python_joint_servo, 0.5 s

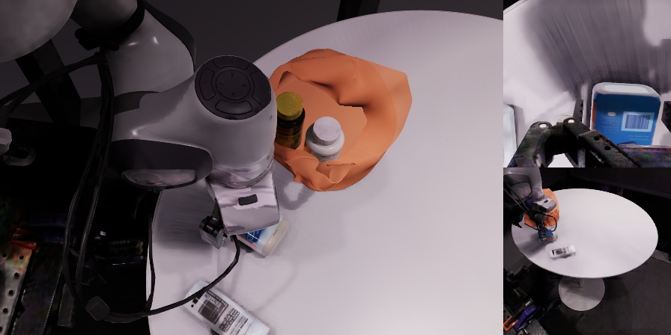R joints 22 19 -3 -142 9 160 36, 450 140 21, 0 0 -100, 41 91 0, 78. Camera 505 -135 801, -5 41 -91, 99 13 0
arm.servo_j([0.392, 0.335, -0.058, -2.478, 0.150, 2.789, 0.622])
arm.gripper.move(0.078)

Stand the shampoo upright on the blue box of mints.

arm.servo_j([0.394, 0.321, -0.060, -2.486, 0.146, 2.781, 0.625])
